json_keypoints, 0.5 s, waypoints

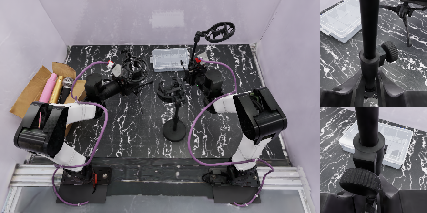R 461 -129 135, 89 44 -9, 44 -90 0, 13. L 384 114 143, 63 -77 -11, -77 -63 1, 17. Camera -131 -17 834, 49 2 -87, 1 -100 -2
{"right": {"points": [354.0, -181.8, 145.6, 453.8, -114.0, 135.3, 468.3, -143.4, 135.2]}, "left": {"points": [308.4, 206.8, 156.7, 369.3, 102.5, 143.6, 398.3, 126.2, 143.1]}}

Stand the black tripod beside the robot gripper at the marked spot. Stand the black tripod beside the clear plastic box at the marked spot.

{"right": {"points": [431.2, -275.4, 130.4, 548.2, -249.6, 118.7, 550.9, -269.4, 118.6]}, "left": {"points": [433.4, 210.6, 160.8, 541.2, 158.3, 149.3, 548.4, 177.0, 149.2]}}
